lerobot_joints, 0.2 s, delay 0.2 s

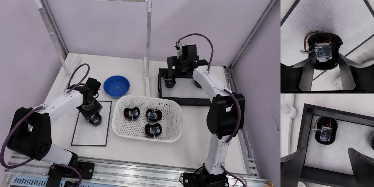R joints 15 117 102 -29 0 0, 524 -162 165, 69 18 -70, 26 -97 0, 78. L joints -13 85 53 -47 -17 -62, 265 262 67, 24 22 -95, 77 -64 5, 43. Camera -128 1 874, 56 3 -83, 9 -100 3
{"right_j1.pos": 15.1, "right_j2.pos": 117.0, "right_j3.pos": 101.7, "right_j4.pos": -28.7, "right_j5.pos": -0.3, "right_j6.pos": 0.2, "right_grip.pos": 90, "left_j1.pos": -13.2, "left_j2.pos": 85.2, "left_j3.pos": 53.4, "left_j4.pos": -47.4, "left_j5.pos": -16.5, "left_j6.pos": -62.0, "left_grip.pos": 50}

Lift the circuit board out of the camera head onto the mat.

{"right_j1.pos": 15.1, "right_j2.pos": 117.0, "right_j3.pos": 101.7, "right_j4.pos": -28.7, "right_j5.pos": -0.3, "right_j6.pos": 0.2, "right_grip.pos": 89, "left_j1.pos": -13.2, "left_j2.pos": 85.8, "left_j3.pos": 51.3, "left_j4.pos": -44.8, "left_j5.pos": -17.2, "left_j6.pos": -61.2, "left_grip.pos": 51}
